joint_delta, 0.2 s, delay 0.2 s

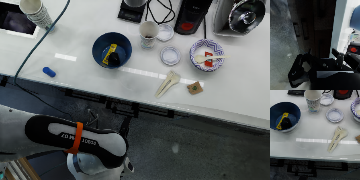R joints 8 42 -48 -117 94 120 -41, 565 -285 -25, 57 31 -76, 64 41 65, 84. Camera 575 -324 732, 16 18 -97, 74 -67 0

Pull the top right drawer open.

R510602456562637477442500
